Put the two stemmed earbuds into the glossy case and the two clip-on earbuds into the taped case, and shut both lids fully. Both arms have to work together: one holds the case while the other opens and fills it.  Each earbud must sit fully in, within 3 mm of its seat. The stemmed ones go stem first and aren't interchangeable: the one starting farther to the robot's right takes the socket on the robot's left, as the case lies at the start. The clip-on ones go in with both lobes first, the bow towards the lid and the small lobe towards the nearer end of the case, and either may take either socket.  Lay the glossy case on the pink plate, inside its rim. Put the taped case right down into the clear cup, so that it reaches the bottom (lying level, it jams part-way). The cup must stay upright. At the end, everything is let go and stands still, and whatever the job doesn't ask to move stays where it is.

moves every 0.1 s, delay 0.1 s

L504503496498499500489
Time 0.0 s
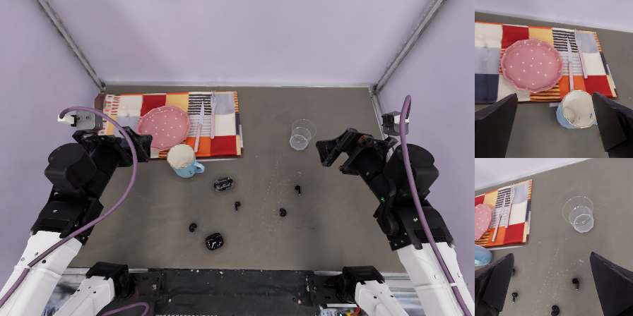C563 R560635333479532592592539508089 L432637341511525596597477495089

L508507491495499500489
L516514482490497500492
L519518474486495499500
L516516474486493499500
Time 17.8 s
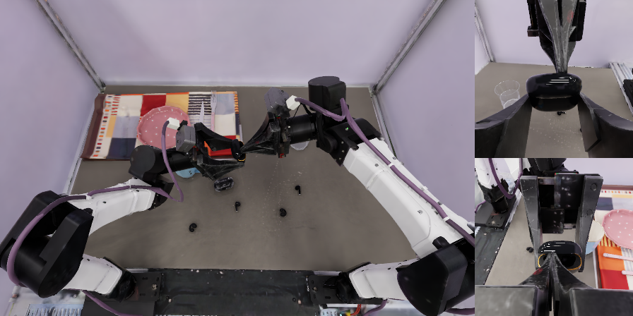C563 R501623323402513485485503599000 L503631325596476511511499401054

R499490507504503500500 L499497502
R499490508504503500500 L498497503
R499492507504503500500 L498497502
R500495506503502500500 L499497501
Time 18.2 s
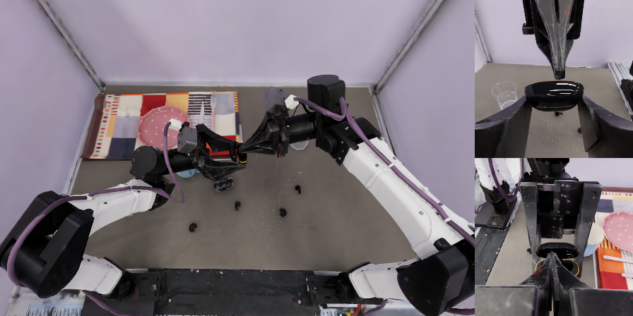C563 R501621323402513485485501599000 L503631324597476510510499400054

R500499504 L499497501
R500500503 L499497501
R500500502 L499497501
L499498501
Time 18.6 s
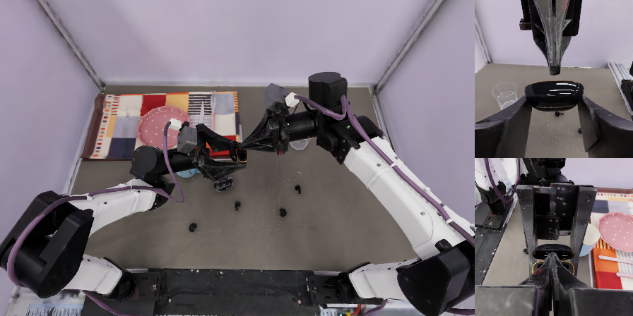C563 R500620324402513487486499599000 L503631324597476510510499400054

hold
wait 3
R508500502
R517500503
R530503505499502499534
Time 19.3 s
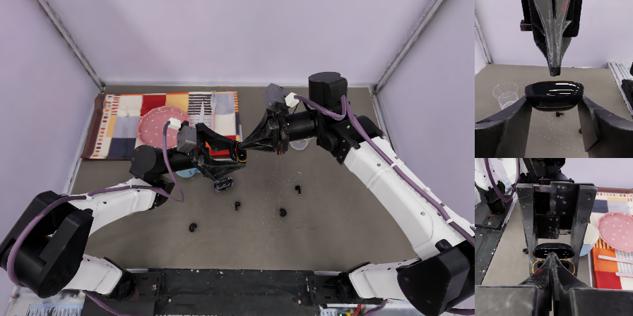C563 R501620324402514487487499599000 L503631325597476510510500400054

R542506504497503498534
R535508500496501498529
R527515494492505496500
R519524490488509493500
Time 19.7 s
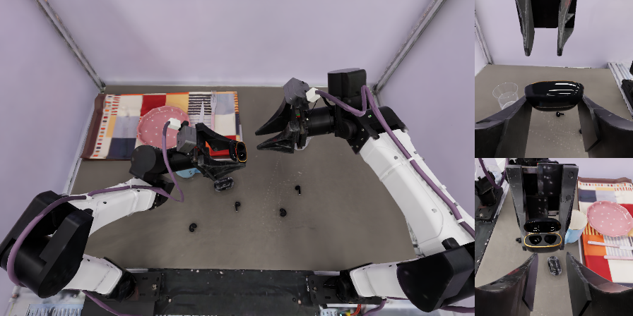C563 R511620328402517494493497600034 L503630325596475509510500400054

R518531490485514491500
R520533493485519488500
R522532498486523487500
R523533502487525486500
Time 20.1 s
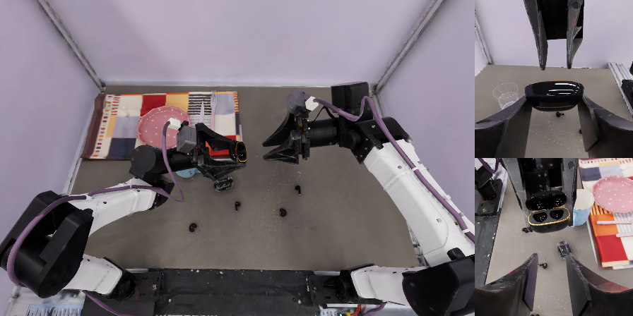C563 R515628325403525501504510599034 L503630325596475509510500400054

R523535503486525486500
R523536505486526486500
R523537505486526486500
R524537504486527486500
